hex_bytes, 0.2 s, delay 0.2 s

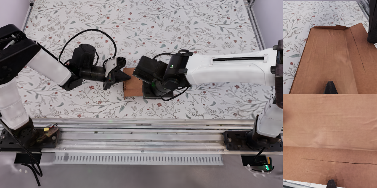R 49 674 339, -20 95 25, 98 18 9, 0. L -42 687 412, 93 36 7, 7 1 -100, 0. Camera 750, 2 90 45, 100 -2 0

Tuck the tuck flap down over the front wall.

7FC80780880584A7FFFFF800800800800800800FFF
